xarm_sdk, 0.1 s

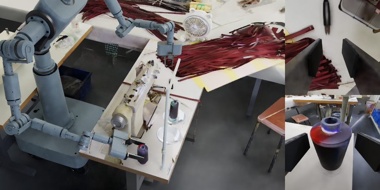R 622 -343 98, 86 29 -41, 31 -95 -1, 85. L 534 375 130, 0 -1 -100, -91 -42 0, 36. Camera 1050 -1428 1620, -26 68 -69, 93 36 0
right.set_servo_cartesian([621.6, -343.1, 97.6, -178.3, -65.6, 16.5])
right.set_gripper_position(825)
left.set_servo_cartesian([534.1, 374.7, 130.1, 179.9, -0.5, -65.0])
left.set_gripper_position(344)

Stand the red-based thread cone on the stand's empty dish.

right.set_servo_cartesian([625.7, -341.0, 81.7, -178.4, -65.4, 16.7])
right.set_gripper_position(830)
left.set_servo_cartesian([534.2, 374.6, 130.2, 179.9, -0.5, -65.0])
